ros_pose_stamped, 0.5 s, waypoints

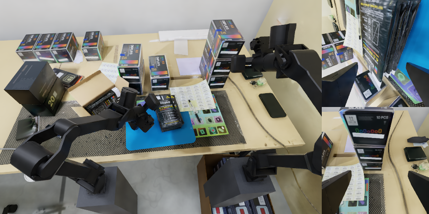R 353 -306 269, 75 1 -66, 0 -100 -2, 86. L 281 74 81, 46 -66 -60, -17 60 -78, 72. Camera -155 73 719, 58 -4 -81, -7 -100 0
right_pose: {position: {x: 0.3533, y: -0.3061, z: 0.2691}, orientation: {x: -0.911, y: 0.003, z: -0.413, w: 0.009}}
right_gripper: {position: 0.0860}
left_pose: {position: {x: 0.2814, y: 0.0738, z: 0.0814}, orientation: {x: -0.180, y: 0.875, z: -0.412, w: 0.179}}
left_gripper: {position: 0.0721}

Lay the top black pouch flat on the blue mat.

right_pose: {position: {x: 0.3533, y: -0.3058, z: 0.2693}, orientation: {x: -0.911, y: 0.002, z: -0.413, w: 0.009}}
left_pose: {position: {x: 0.2792, y: 0.0745, z: 0.0873}, orientation: {x: -0.198, y: 0.829, z: -0.483, w: 0.202}}
left_gripper: {position: 0.0693}
